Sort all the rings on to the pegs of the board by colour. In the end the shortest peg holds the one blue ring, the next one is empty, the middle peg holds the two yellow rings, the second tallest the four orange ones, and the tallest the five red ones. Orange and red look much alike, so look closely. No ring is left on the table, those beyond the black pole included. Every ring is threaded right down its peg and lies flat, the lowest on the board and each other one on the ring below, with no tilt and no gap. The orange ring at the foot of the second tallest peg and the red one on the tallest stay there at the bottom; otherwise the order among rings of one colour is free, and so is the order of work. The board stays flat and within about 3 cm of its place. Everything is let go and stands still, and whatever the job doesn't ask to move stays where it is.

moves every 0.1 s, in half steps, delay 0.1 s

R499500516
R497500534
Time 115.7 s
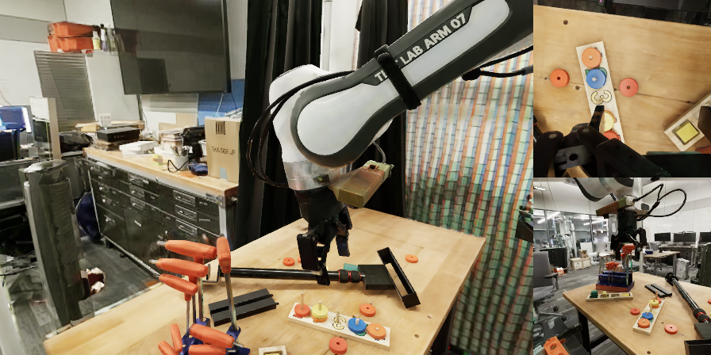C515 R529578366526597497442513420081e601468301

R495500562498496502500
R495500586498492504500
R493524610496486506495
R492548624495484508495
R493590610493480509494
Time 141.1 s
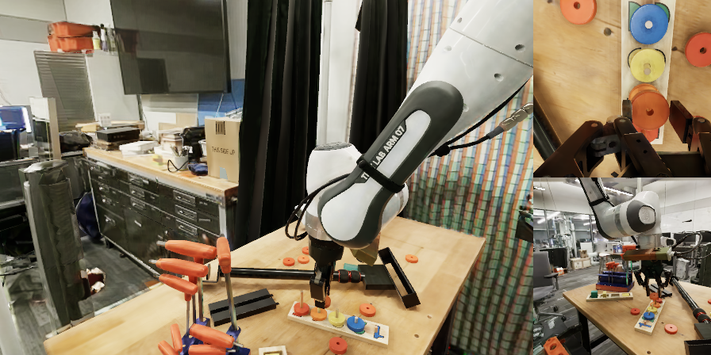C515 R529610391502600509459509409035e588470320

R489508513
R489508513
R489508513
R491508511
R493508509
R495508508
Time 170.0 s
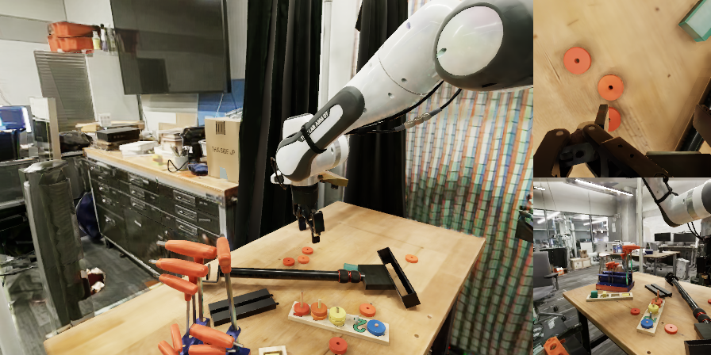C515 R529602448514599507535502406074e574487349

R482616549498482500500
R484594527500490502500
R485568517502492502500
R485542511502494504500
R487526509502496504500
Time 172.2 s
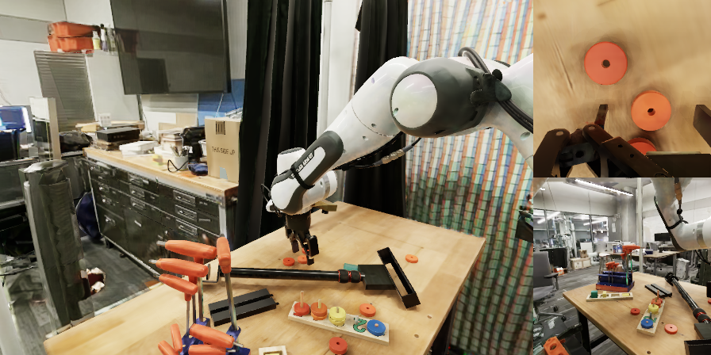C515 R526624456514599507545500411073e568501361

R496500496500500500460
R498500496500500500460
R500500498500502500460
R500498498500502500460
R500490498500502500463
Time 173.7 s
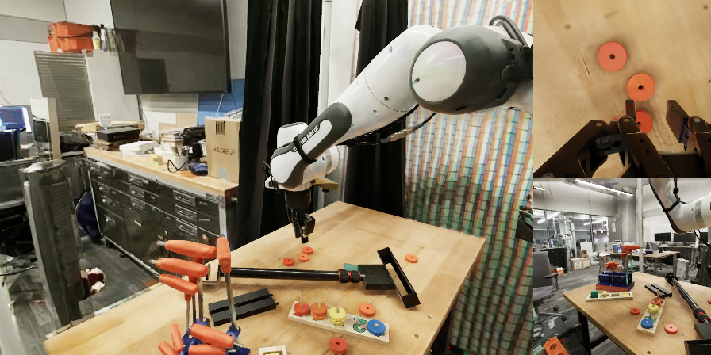C515 R525604454512599510538505408026e572491354

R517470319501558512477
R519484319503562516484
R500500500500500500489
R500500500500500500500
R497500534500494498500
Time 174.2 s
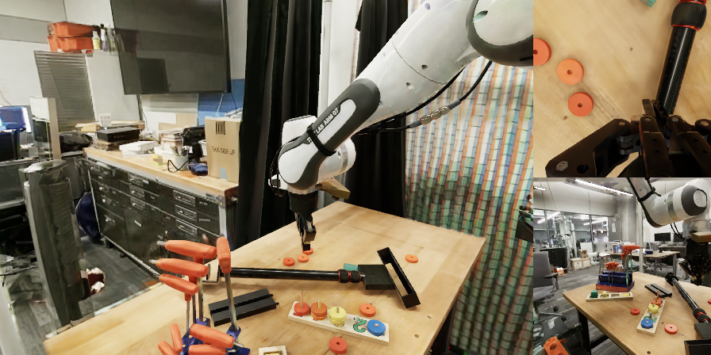C515 R525600432509599508514507401000e578479340

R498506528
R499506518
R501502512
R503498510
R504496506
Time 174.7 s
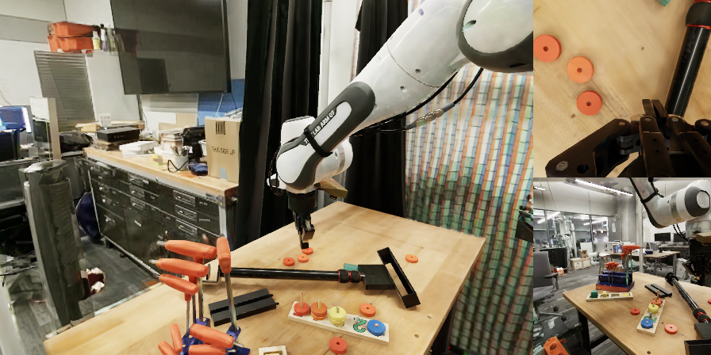C515 R524601435509599509516507402000e577481341

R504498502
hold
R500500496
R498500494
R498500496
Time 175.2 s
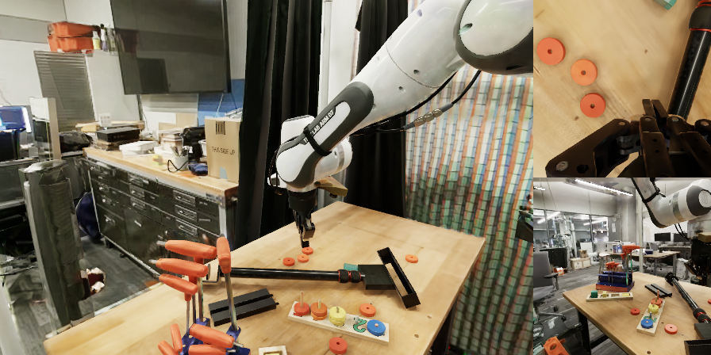C515 R525601436510599508516507402000e576481342

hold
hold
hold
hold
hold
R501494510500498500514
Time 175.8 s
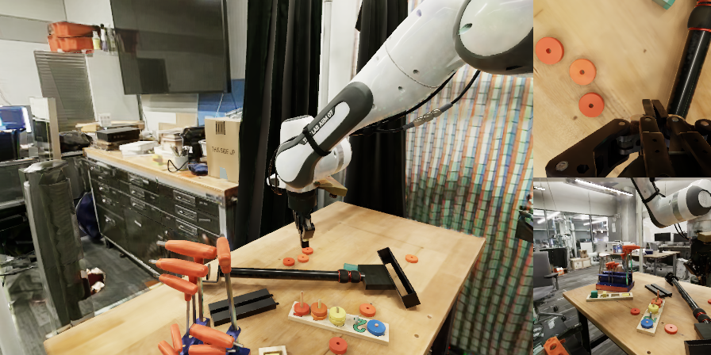C515 R524601436510599508517506402000e576481342

R500490522500496500509
R502490544498490500532
R503494560498484498524
R503504585494474496540
R504514601492466495540
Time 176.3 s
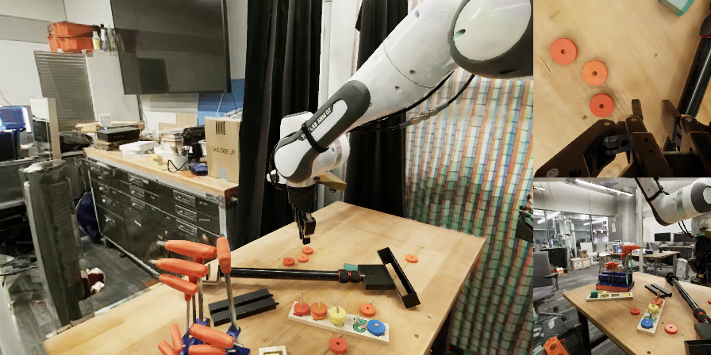C515 R525598441511599509522506403023e575483344

R502556602493458493540
R500596596493454493538
R495620566492464495530
R493624542494476498522
R488598527500488500514
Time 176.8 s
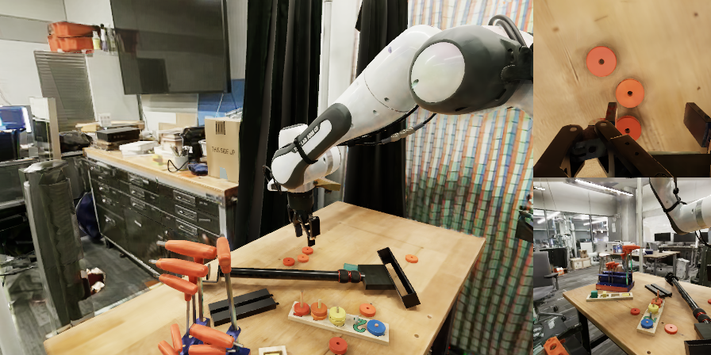C515 R527610454515599506544499410064e571493356

R486572521502492502505
R489544517504496504500
R489528515504496504500
R491518515505498506500
R493514513505498506500
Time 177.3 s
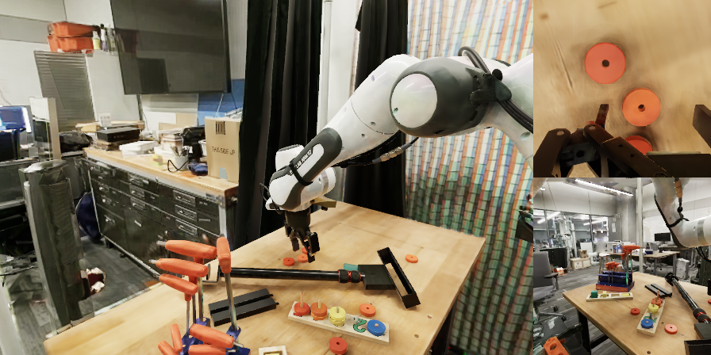C515 R527622456516599505547497412073e568501361

R493510511504498506500
R495508510504498504500
R495506510504498504500
R495506510504498504500
R493506509504498504500
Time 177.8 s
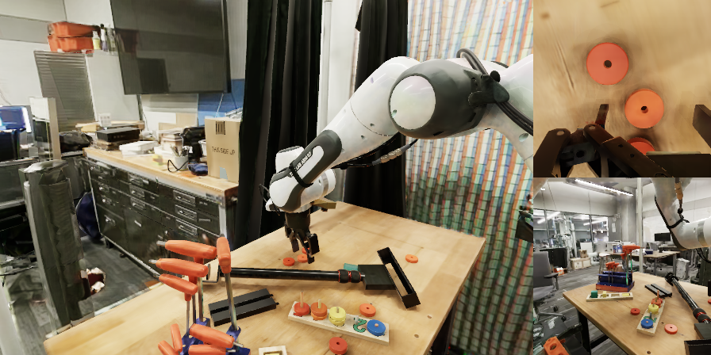C515 R527623456516599506547498412073e568501361

R495506508
R498504506
hold
hold
hold
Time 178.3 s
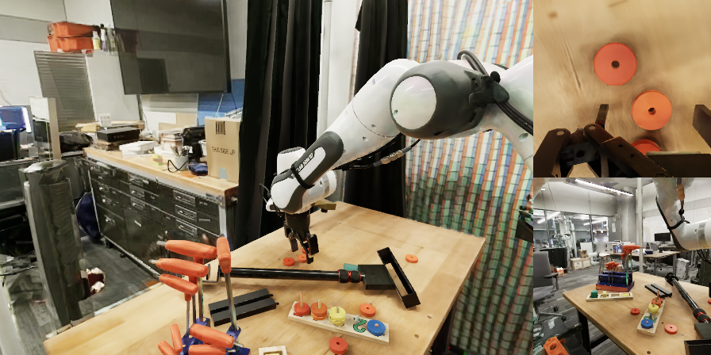C515 R526623458514599507548500412073e569502362

hold
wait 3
R500498496500500500460
R500498494500500500460
R500498494500500500460
R500498494500500500460
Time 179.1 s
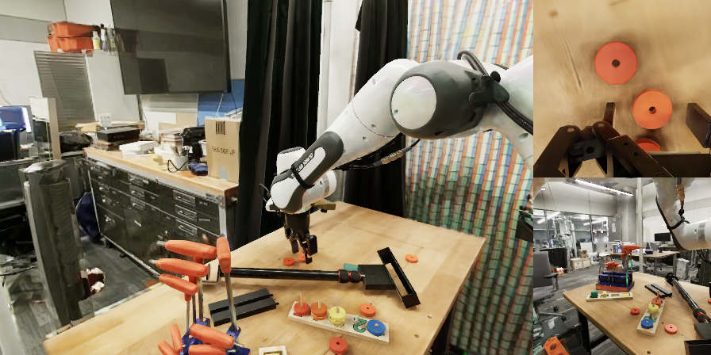C515 R526623458514599507548500412058e569502362

R500498494500500500460
R500498494500500500460
R500490494500500500463
R502480494500500500465
R502466494500500500465
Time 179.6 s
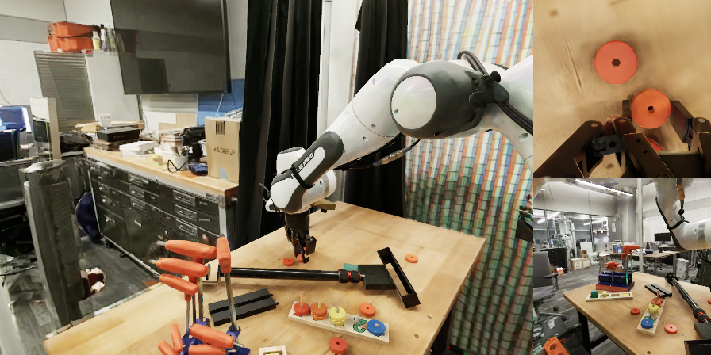C515 R526623458513599507548500412035e569501362

R502452494500500500465
R503432492
R505416486498502498490
R509398461496512500490
R511384439496520502490
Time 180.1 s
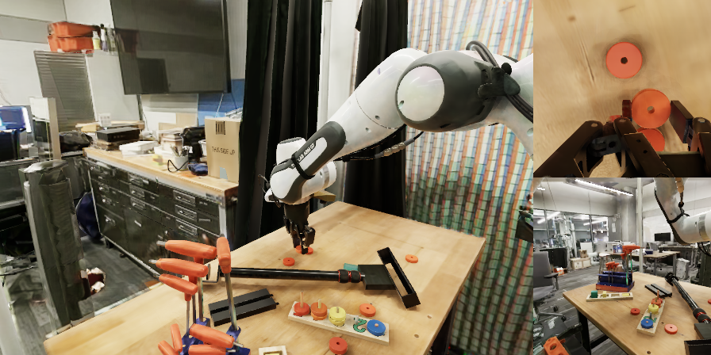C515 R525615459512599509548502412035e570498359

R512400397498534506490
R513420361499546508490
R516452333499554512490
R517474321501560514490
R518488323503564516490
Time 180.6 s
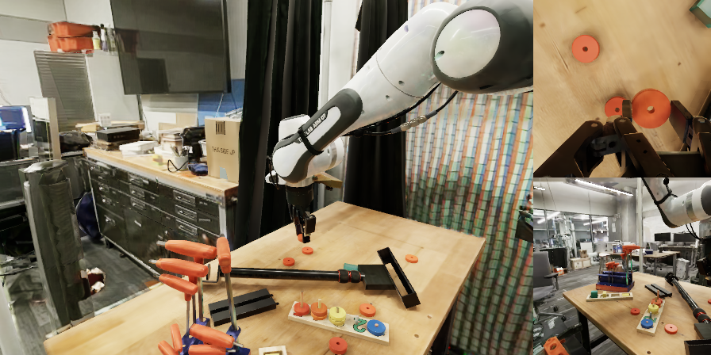C515 R524600444511599508528505404035e575485347

R522492327505568516490
R522490331507568517490
R522488333507566517490
R520490331507562517490
R520494331505560516490
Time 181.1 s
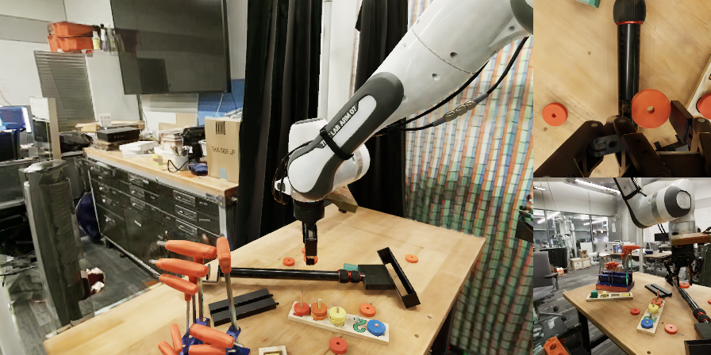C515 R526601416506599509490509401035e583474330

R518506353505548514490
R516516375505538512490
R515524417503526508490
R512528451502520506490
R508522481502512504490
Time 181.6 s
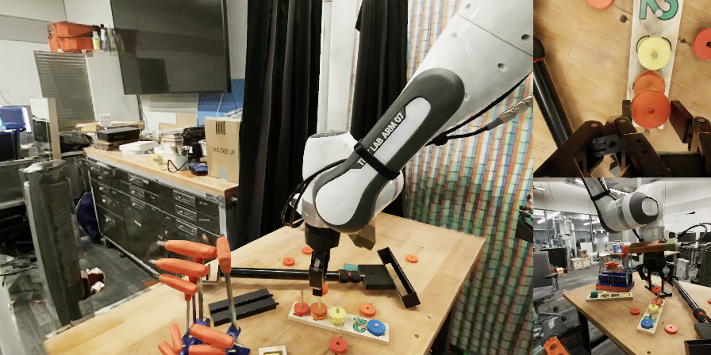C515 R528605393502600510467510406035e590469318

R502518494502510502490
R500512502502506502490
R498510504502506502490
R498506506
R498504506
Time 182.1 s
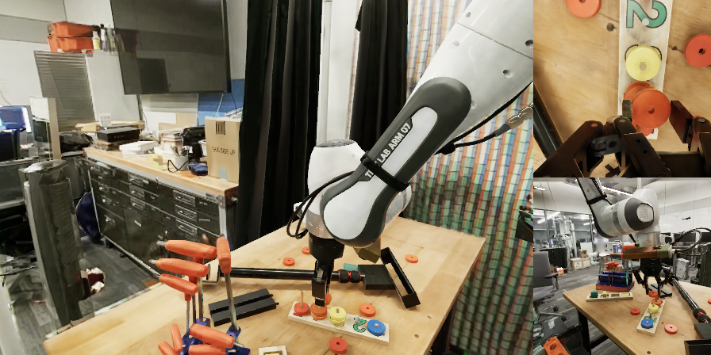C515 R528608390501599510465510407035e590469318

R498500506
R497500508
R497500508
R500500506
R500500506
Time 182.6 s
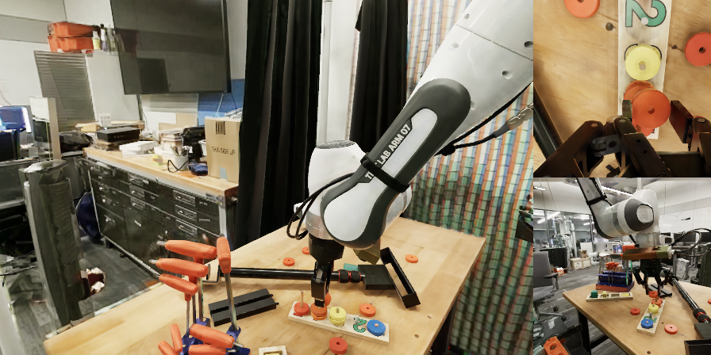C515 R528609390501599511463510408035e589470318

R500500506
R500500504
R498500504
R498498502
R496498502
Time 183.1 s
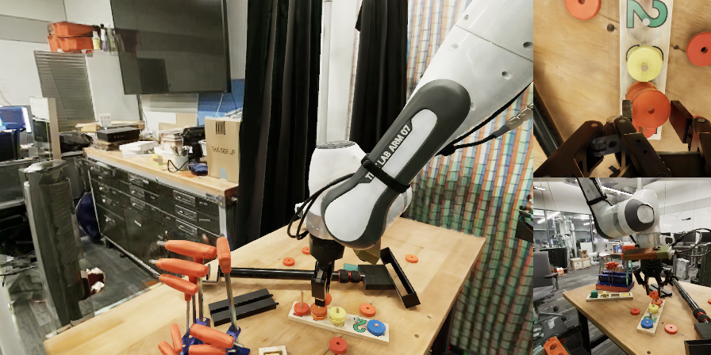C515 R529609391501599511462510408035e589470318

hold
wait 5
R502502506
R501504512
R501506512
R501506508
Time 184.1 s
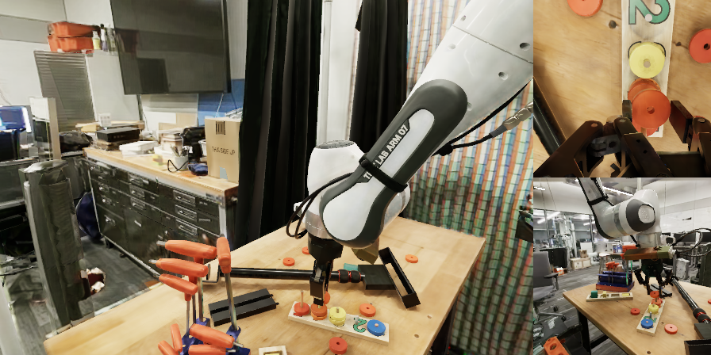C515 R528609392500599511462510408035e589470319

R500506504
R500504500
hold
R498502500
R498504500
